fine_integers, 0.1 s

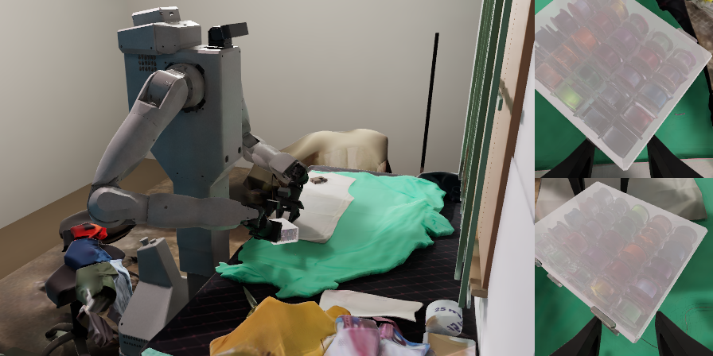R 355 -155 82, 9 74 -67, 99 -12 0, 41. L 343 -17 70, -6 -73 -68, -100 7 2, 41. Camera 885 -1651 879, -33 88 -34, 94 35 0
35460,-15470,8178,-18391,-16305,-8220,4082,34295,-1729,7020,16605,-17740,7142,4121

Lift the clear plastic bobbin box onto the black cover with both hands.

33954,-16791,8255,-18500,-15977,-8404,3991,34297,-4720,8321,15801,-17923,7161,3986
